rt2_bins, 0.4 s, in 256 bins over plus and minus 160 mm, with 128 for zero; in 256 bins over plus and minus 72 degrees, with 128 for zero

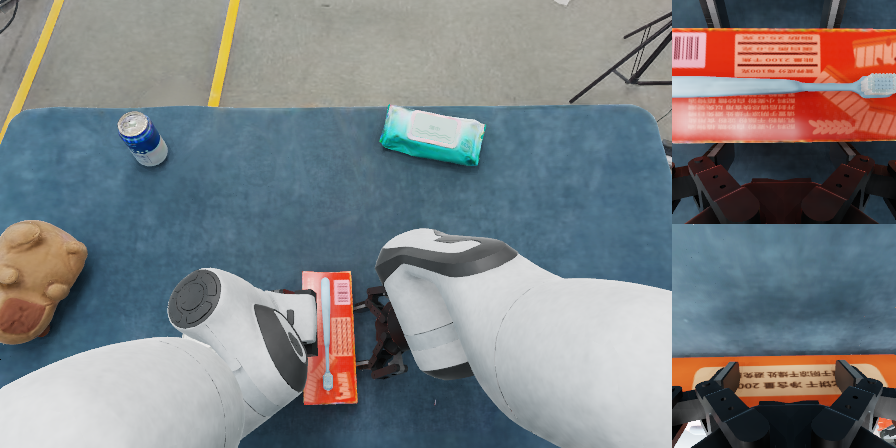R 357 -50 26, -3 60 -80, -100 -5 0, 85. L 345 54 30, 1 -29 -96, -100 -6 1, 85. Camera 216 -6 859, 39 0 -92, 2 -100 1

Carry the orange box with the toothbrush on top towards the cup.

0 130 107 138 124 128 129 0 126 148 137 131 129 128 0
